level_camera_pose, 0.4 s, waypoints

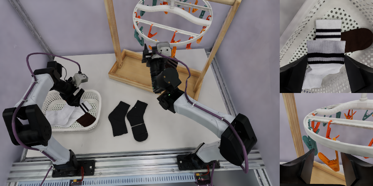R 43 480 522, -11 -36 93, 99 0 12, 53. L -366 777 438, 30 93 19, 67 -6 -74, 72. Camera 888, -2 85 52, 100 2 0
R511620381489464593599500512053 L408694360530593519567494426072

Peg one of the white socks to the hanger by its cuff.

L409690358530593522568496426067
